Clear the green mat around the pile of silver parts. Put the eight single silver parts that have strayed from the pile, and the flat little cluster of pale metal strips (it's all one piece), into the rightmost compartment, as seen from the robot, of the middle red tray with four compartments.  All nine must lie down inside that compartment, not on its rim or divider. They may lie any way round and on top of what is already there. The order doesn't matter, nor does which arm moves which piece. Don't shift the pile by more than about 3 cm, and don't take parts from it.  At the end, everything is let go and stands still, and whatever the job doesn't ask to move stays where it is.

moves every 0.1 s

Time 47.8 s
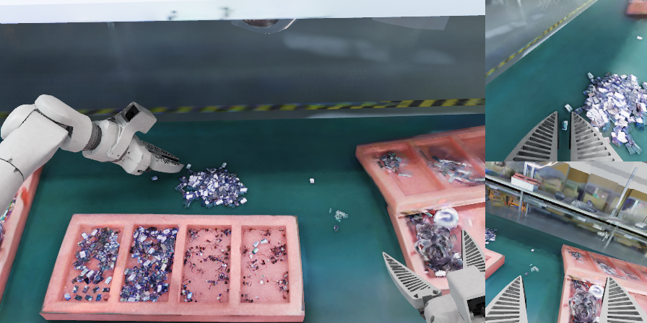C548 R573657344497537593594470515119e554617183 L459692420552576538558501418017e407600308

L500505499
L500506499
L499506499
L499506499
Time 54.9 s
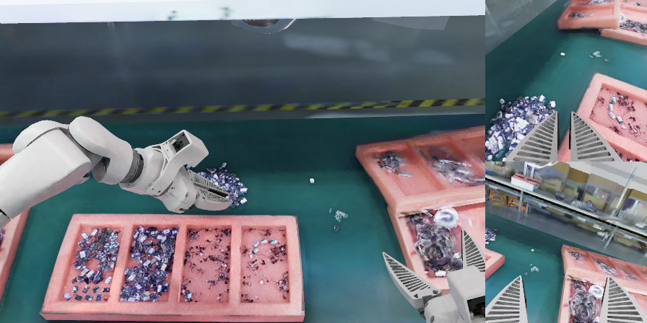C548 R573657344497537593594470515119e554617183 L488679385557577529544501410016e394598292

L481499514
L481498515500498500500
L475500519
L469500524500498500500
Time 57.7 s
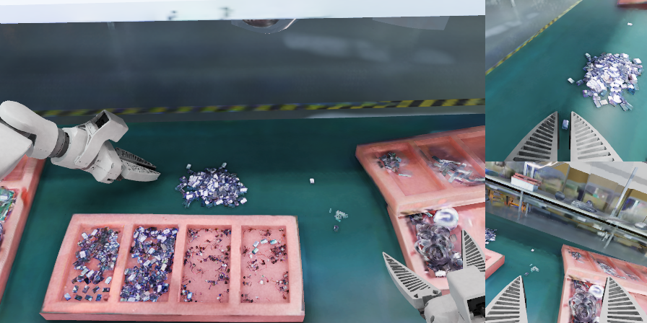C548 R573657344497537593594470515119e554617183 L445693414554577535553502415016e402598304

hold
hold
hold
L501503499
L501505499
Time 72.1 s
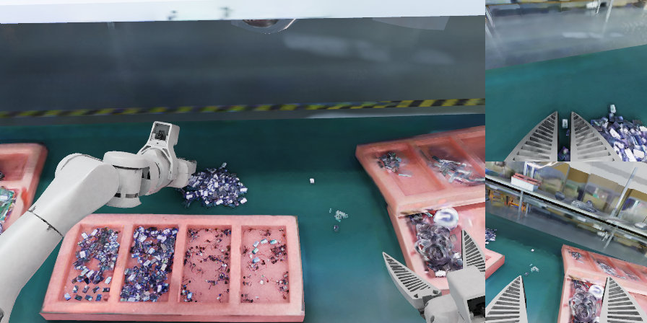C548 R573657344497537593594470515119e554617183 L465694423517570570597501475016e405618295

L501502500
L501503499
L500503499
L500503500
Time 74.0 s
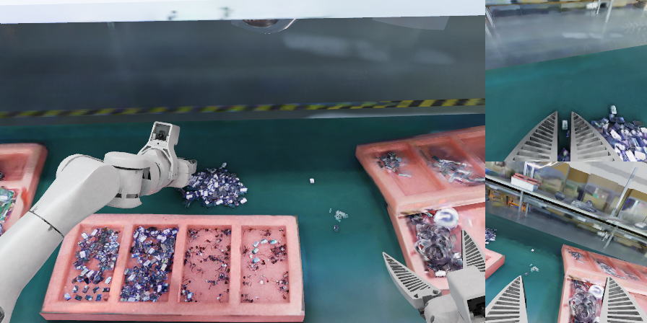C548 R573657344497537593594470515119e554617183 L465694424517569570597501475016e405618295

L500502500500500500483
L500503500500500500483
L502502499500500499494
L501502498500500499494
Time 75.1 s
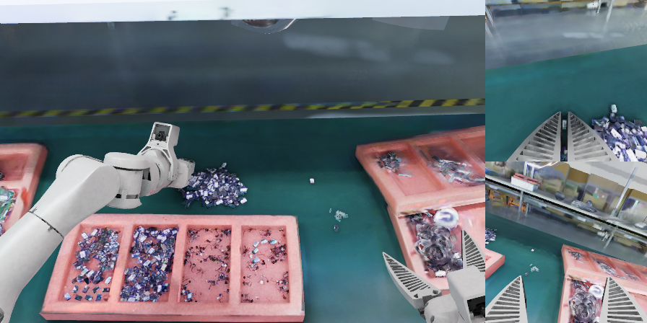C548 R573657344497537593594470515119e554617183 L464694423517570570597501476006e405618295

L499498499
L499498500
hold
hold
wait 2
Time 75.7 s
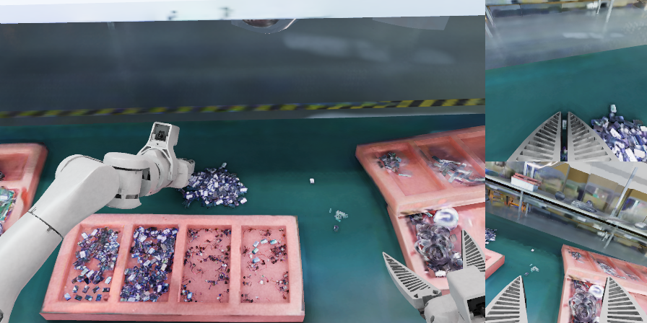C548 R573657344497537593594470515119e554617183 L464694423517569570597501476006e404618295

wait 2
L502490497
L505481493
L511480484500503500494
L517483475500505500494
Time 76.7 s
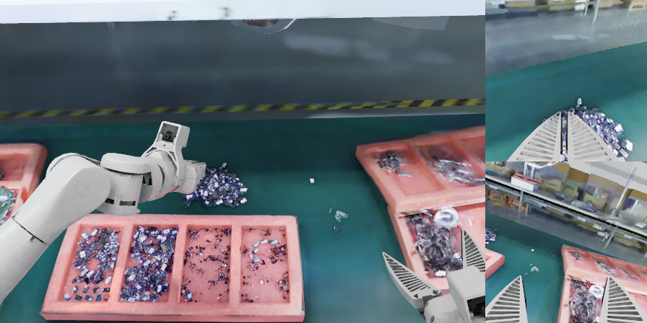C548 R573657344497537593594470515119e554617183 L474683410523569568594501467006e400617289

L520494470500507500494
L512497480500504500494
L512498480500504500494e499506492
L517497474500505500494e498506491
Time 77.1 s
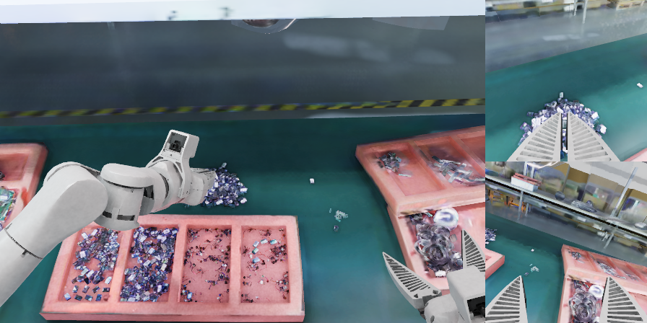C548 R573657344497537593594470515119e554617183 L481680401528569567592501460006e398617286

L523500467499506500494
L514500478499504500494
L513500480500504501494
L517500474500505501494
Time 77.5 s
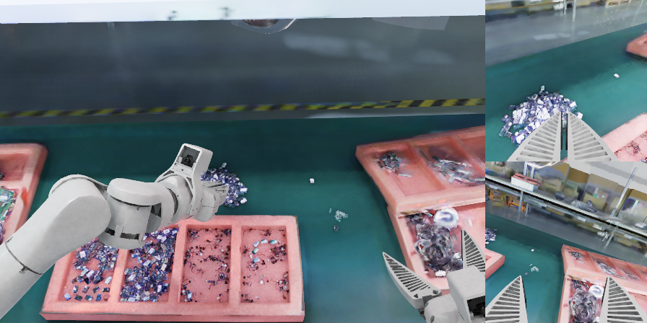C548 R573657344497537593594470515119e554617183 L488680391532569565589501454006e397618283

L522501468500506500494
L514502479500504500494
L514502479500504500494
L518502474500506500494
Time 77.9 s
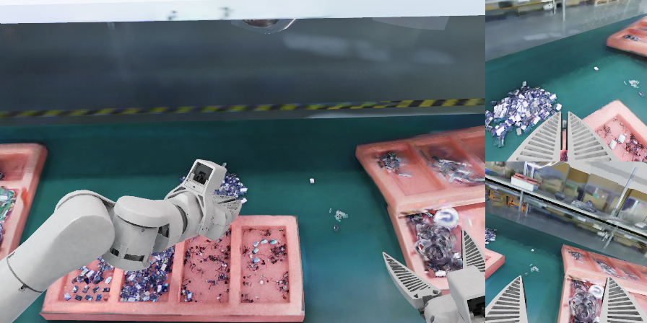C548 R573657344497537593594470515119e554617183 L495680381536569562585502448006e397619281

L521504469499507499494
L514504479500504500494
L514506480500504500494
L516506479500504500494
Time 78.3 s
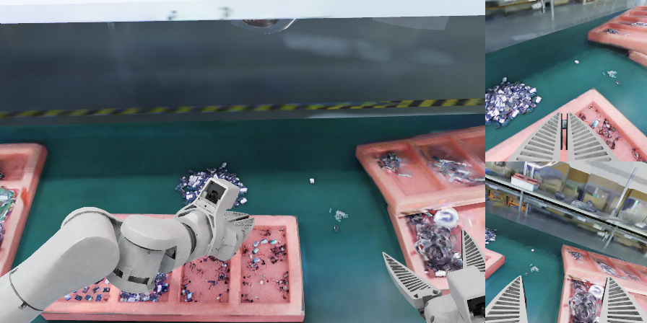C548 R573657344497537593594470515119e554617183 L502682372541570559582501442006e396620279

L516506478500504499494
L513504483500503499494
L511505485500503500494
L506502493
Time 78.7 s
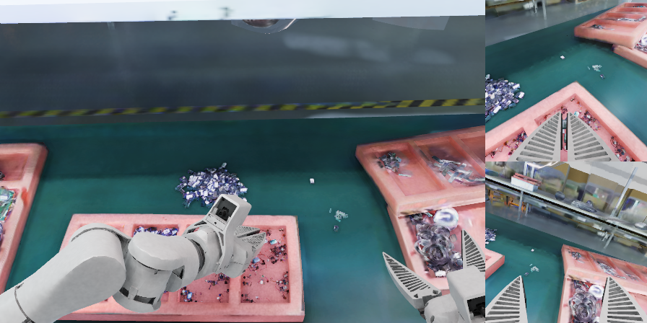C548 R573657344497537593594470515119e554617183 L507683365543569557579501439006e397621277

L505504495
L504506495
L505506494
L504504496
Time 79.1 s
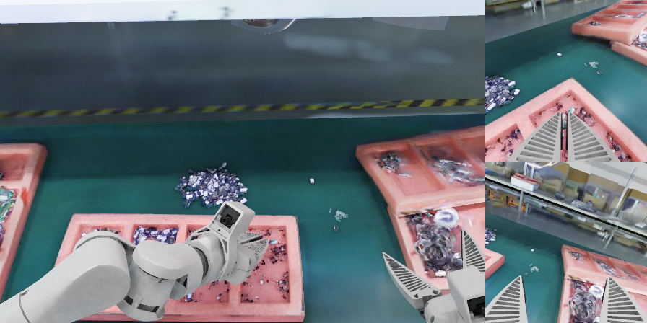C548 R573657344497537593594470515119e554617183 L508685363543570557579502438006e397623277

L504503497
L504503498
L504503498
L504503497
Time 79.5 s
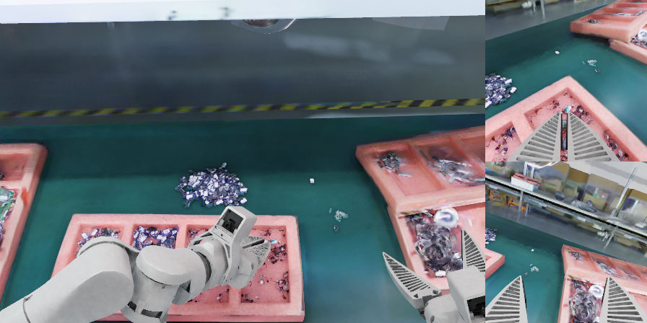C548 R573657344497537593594470515119e554617183 L509687362543570557579502438006e398623276

L503502498
L502501499500500499514
L502500500500500499512
L502500500500500500510
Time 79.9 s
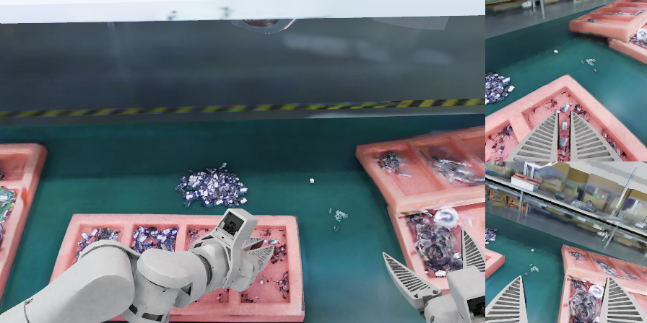C548 R573657344497537593594470515119e554617183 L509687362544569557579501439016e398624276

hold
hold
hold
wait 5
L506493503
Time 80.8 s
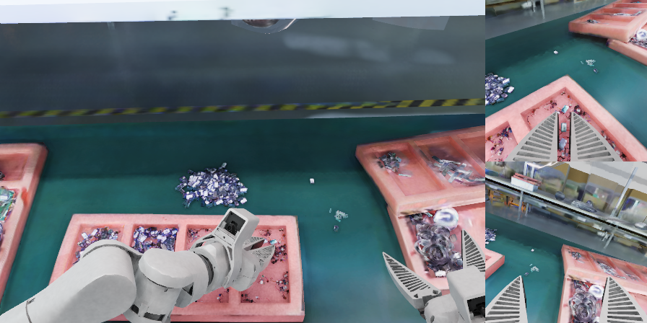C548 R573657344497537593594470515119e554617183 L510687362543570557579501439017e398624277

L513486506
L519485509500508500500
L522489509500516500500
L519491513500519501500
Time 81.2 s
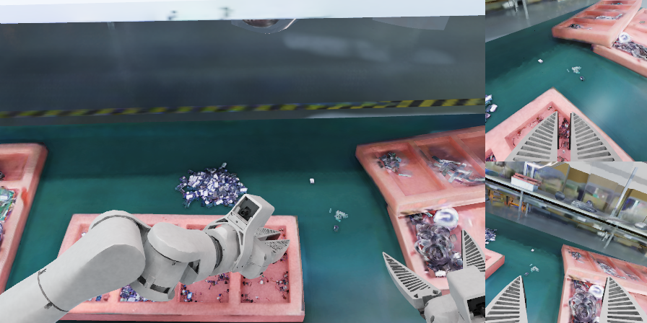C548 R573657344497537593594470515119e554617183 L518684363552570548568500427017e401622285

L517492514500519502500
L516492516501518502500
L518492516501518502500
L520491516501518501500e512470534
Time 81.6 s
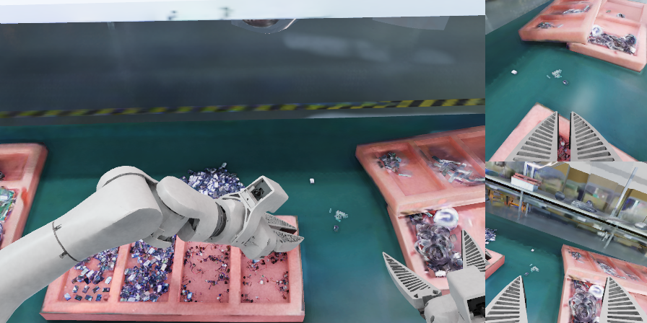C548 R573657344497537593594470515119e554617183 L526685365561573530545499411017e404613298

L522490518502518500500e515471534
L521490520502518500500
L522491518502518501500
L523492516502519501500
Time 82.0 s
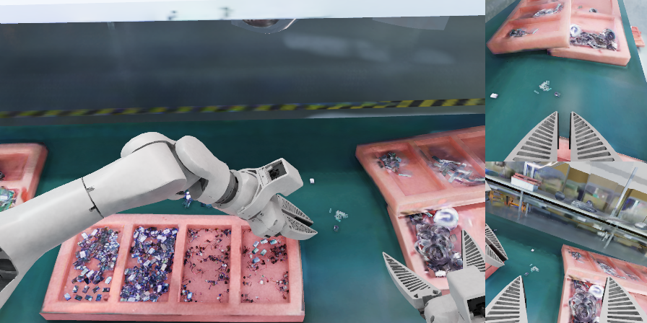C548 R573657344497537593594470515119e554617183 L533685370565575513520500402017e412603311

L524494514502519500500
L524496514502519500500
L524499512501519501500
L523500511501519501500
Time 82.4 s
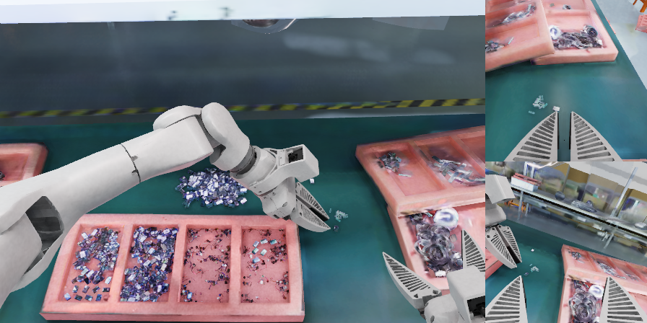C548 R573657344497537593594470515119e554617183 L541687374565576495493500400017e426597322

L521501509502517500500
L516501506502512500500
L511504503501506500500
L507506502
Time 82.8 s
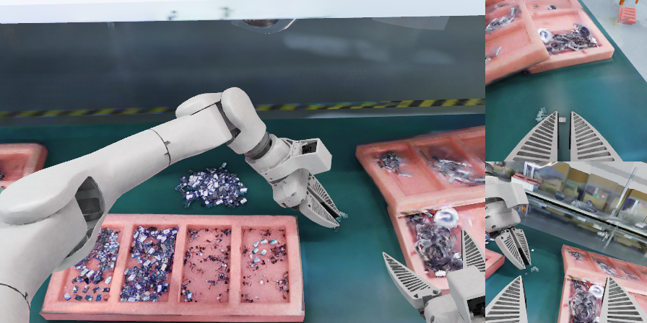C548 R573657344497537593594470515119e554617183 L546688377563576488480501402017e439595326

L505507501
L504507499
L503507498
L502506499
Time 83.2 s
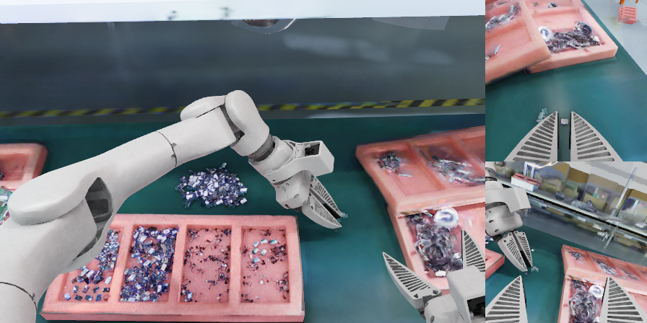C548 R573657344497537593594470515119e554617183 L547690377563576488480501402017e442596327

L502506499
L502506499
L502505499
L502503499e503496501
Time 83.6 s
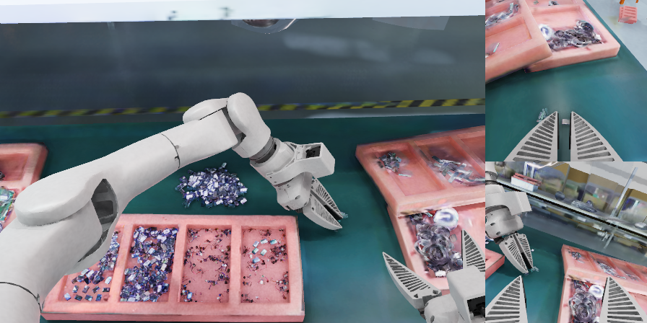C548 R573657344497537593594470515119e554617183 L548693377563577487479501402017e443597327

L501502498e501496501
L501497502
L501497501
L501498500
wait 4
L501501499
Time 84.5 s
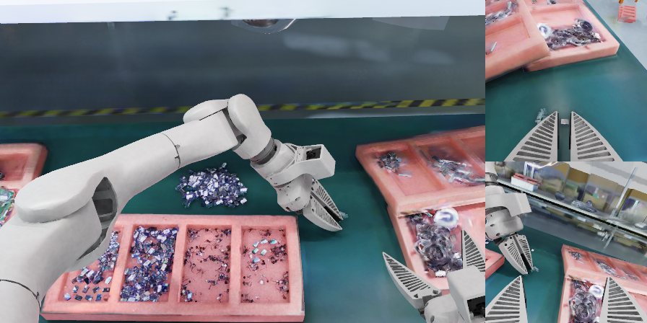C548 R573657344497537593594470515119e554617183 L548693377563577487479501402017e444596327

L502503499
L503504498
L502504498
L500504499
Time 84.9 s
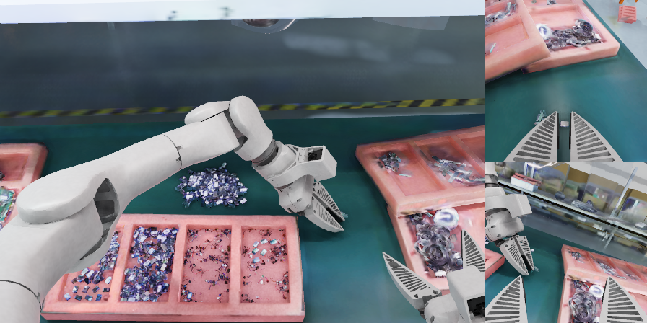C548 R573657344497537593594470515119e554617183 L549693377563576487479502402017e444596327

L500504500
L500504500
L499504499
L499504499
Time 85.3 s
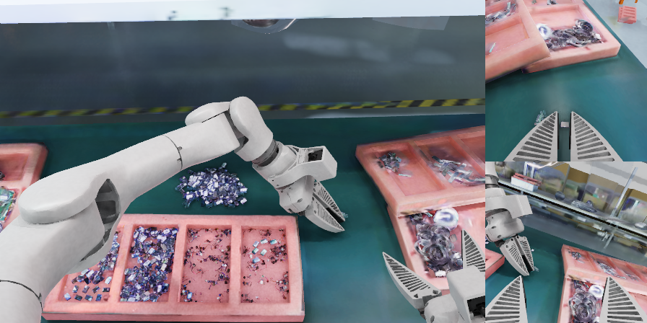C548 R573657344497537593594470515119e554617183 L549693377564576487479501402017e444596327

L499504499
L499504500
L499505500e502496501
L499504500e502495501
L500500500
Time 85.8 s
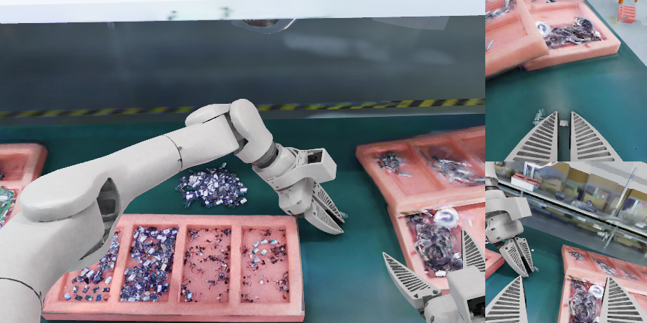C548 R573657344497537593594470515119e554617183 L549695377563576487479501402017e445596327

hold
L499499500
hold
L499500500
L499501500
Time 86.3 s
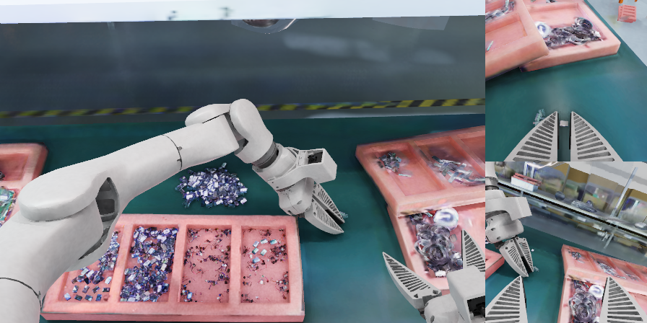C548 R573657344497537593594470515119e554617183 L549695377563576487479502402017e445595327

L499502500499500500483
L499502500500500500483
L500502499500500500493
L500502499500500500493
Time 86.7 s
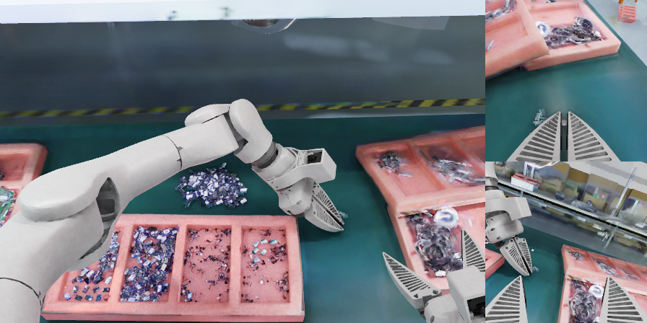C548 R573657344497537593594470515119e554617183 L549695377563576487479502402007e445595327

L500502500500500500493
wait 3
L497491498
L494481497
L477472493500496500493
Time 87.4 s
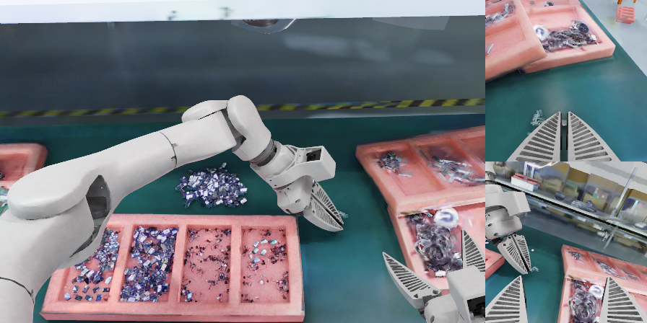C548 R573657344497537593594470515119e554617183 L547690375564576487479501402007e439594326

L462470487500492500493
L455481487500491501493
L459491488500492501493
L463495488500493500493
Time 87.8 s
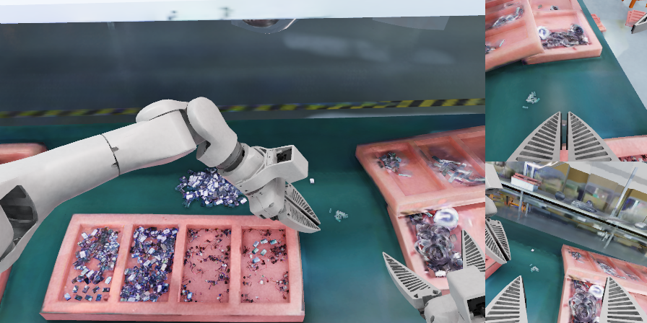C548 R573657344497537593594470515119e554617183 L533683369565576494490501401007e419590320

L476498492500496500493
L477502492500496501493
L476503490500495500493
L475505491500495500493e475507480
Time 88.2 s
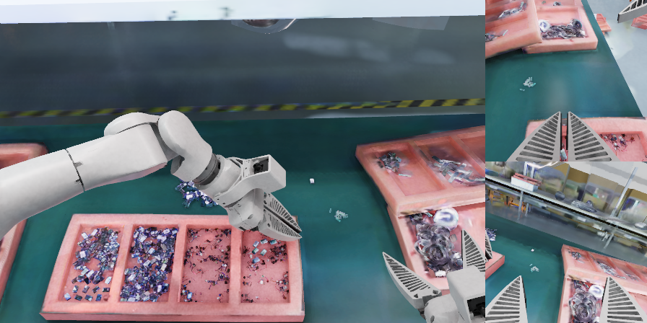C548 R573657344497537593594470515119e554617183 L523683365565576499496502400007e409590313

L479504493500496500493e481507483
L483507491499497501493
L487507495
L492506497
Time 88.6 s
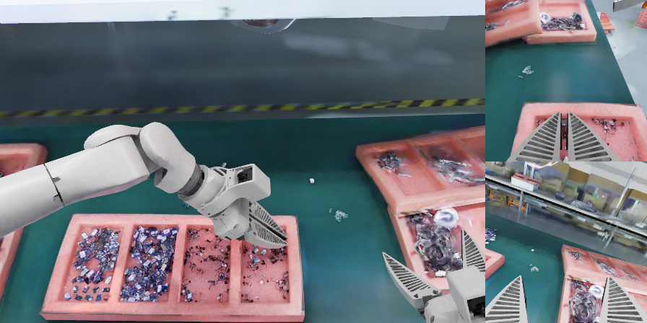C548 R573657344497537593594470515119e554617183 L517685362564577500499501400007e404591308

L495505498
L496505498
L496505498
L496505498
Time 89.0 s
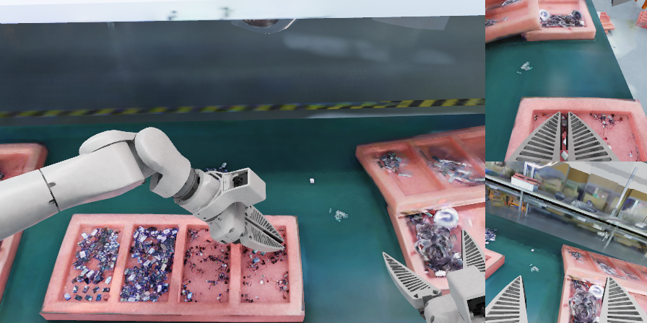C548 R573657344497537593594470515119e554617183 L516687361564577500500501400007e403592307

L497505499
L497504499
L497503499
L498503500500500500514
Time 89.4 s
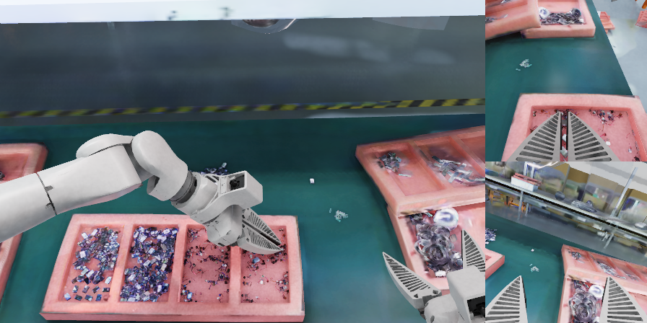C548 R573657344497537593594470515119e554617183 L515688361564577500500501400008e402592306

L500502500500500500511
L500501500500500500509
hold
hold
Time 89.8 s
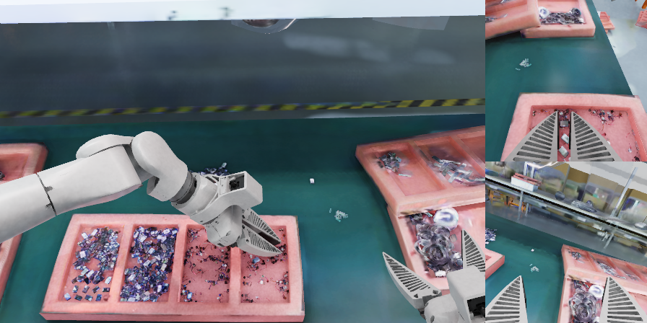C548 R573657344497537593594470515119e554617183 L515688361564577500500501400016e402592306

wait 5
L503492506
L506484511
L512482522501498499500
L516485529500496498500
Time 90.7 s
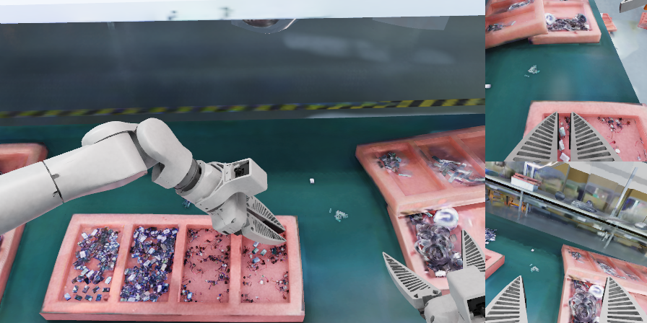C548 R573657344497537593594470515119e554617183 L517684367565576502501501400016e405591309

L516488528500496498500
L516491529500496498500
L518493531500496498500
L518494529500496498500
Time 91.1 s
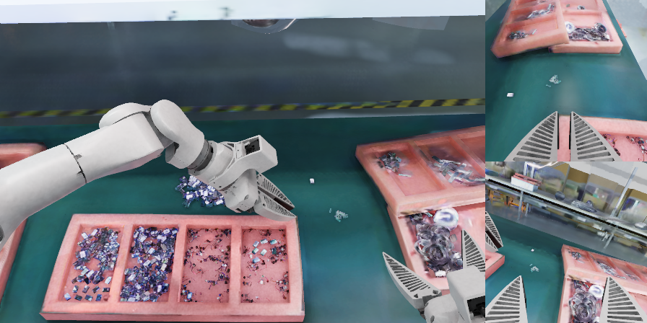C548 R573657344497537593594470515119e554617183 L523682379566575505507501400016e412592315

L519495529500496497500e520509511
L519497532500496497500e523510511
L518503525499497498500
L519503526500497498500
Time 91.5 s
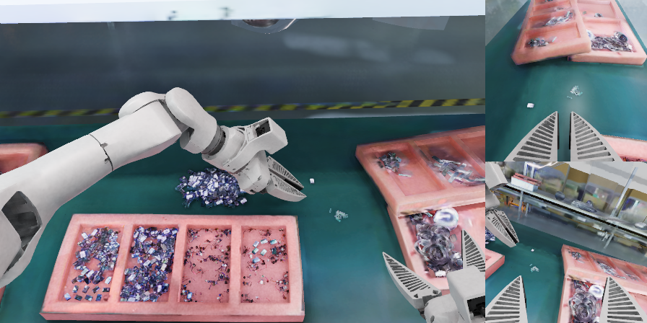C548 R573657344497537593594470515119e554617183 L529682391568573509513501401016e421595320

L519503529500496497500
L518502528500496497500
L517506525501497498500
L515508522501497498500
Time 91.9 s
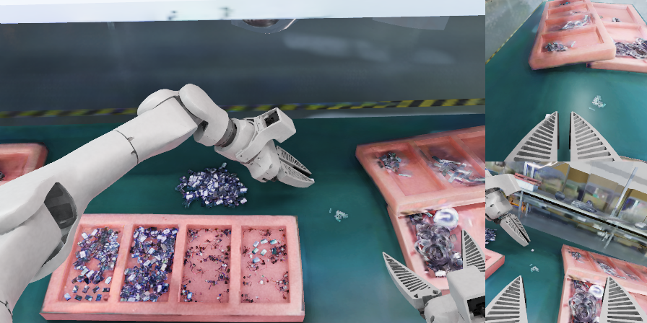C548 R573657344497537593594470515119e554617183 L535685403570571514518501402016e431597324

L513508518500498498500
L510508515500498499500
L508504509
L506505505
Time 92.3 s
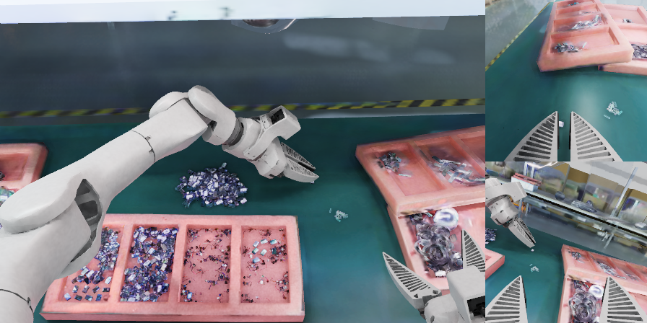C548 R573657344497537593594470515119e554617183 L538688408570570516521501402016e439598326

L504506504
L503506502
L503506501
L502506501
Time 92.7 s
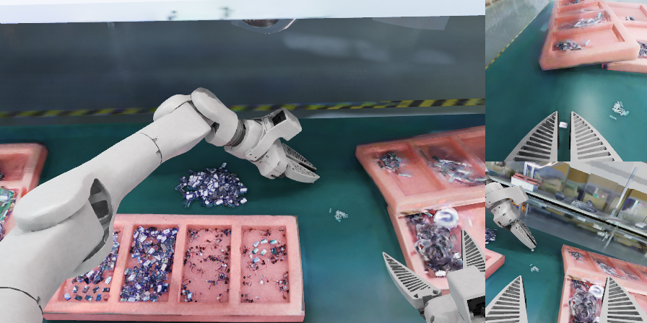C548 R573657344497537593594470515119e554617183 L539690410570570516521502402016e442598326

L502505501
L502504500
L502504500
L501504500
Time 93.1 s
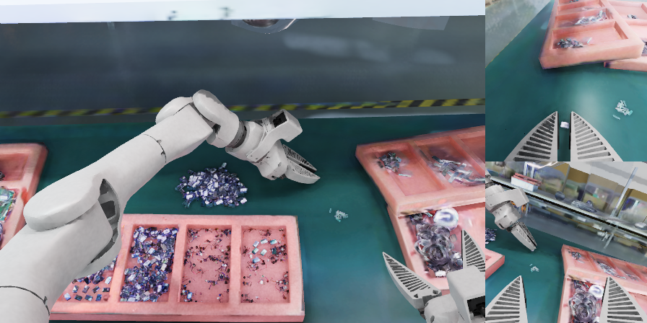C548 R573657344497537593594470515119e554617183 L539692411570570516521502402016e445599327

L501502499
hold
hold
hold
L501502499
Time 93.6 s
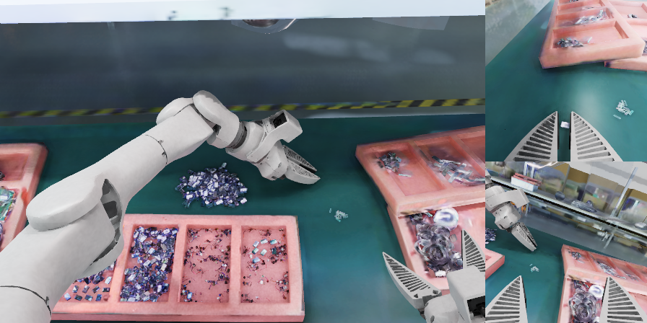C548 R573657344497537593594470515119e554617183 L539693411570570516521501402016e445599327

L501504498
L500504499
L500504500
L500505500
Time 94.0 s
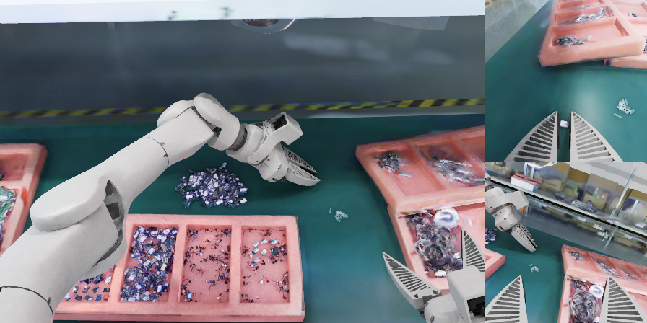C548 R573657344497537593594470515119e554617183 L540694410570570516521501402016e446599327

L500504499500500499483
L500502499500500499483
L499502500500499500493
L499502500499499500492
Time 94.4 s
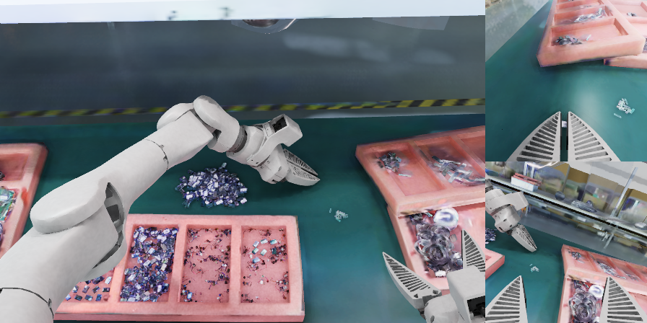C548 R573657344497537593594470515119e554617183 L540695410571569516520502402008e446600326

L499502500499499500492
L499502500
L499502500
L499502500
L499502500
L499502500
L497492497
